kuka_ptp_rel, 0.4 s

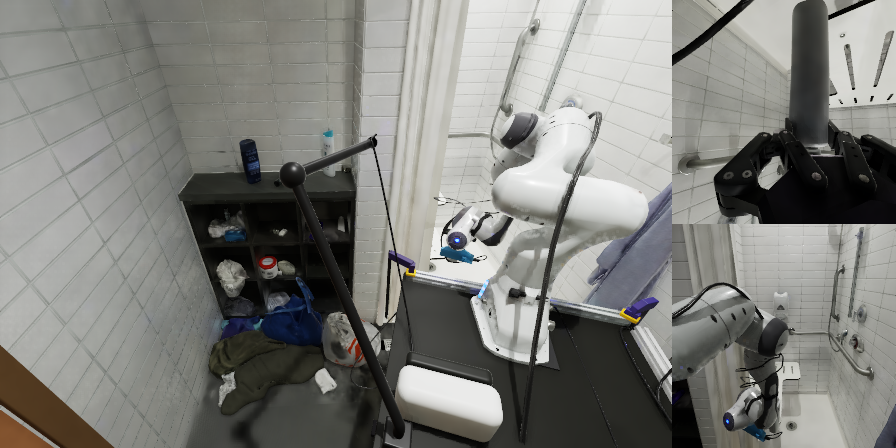R joints -9 74 16 -103 -164 120 161, 631 52 245, 85 -17 -50, 19 98 0, 45. Camera -629 279 1121, 78 24 -58, 29 -96 0

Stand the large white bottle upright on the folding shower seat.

PTP_REL {A1 4.72, A2 4.49, A3 -2.92, A4 11.86, A5 0.00, A6 6.14, A7 0.92}
GRIP(9.1)
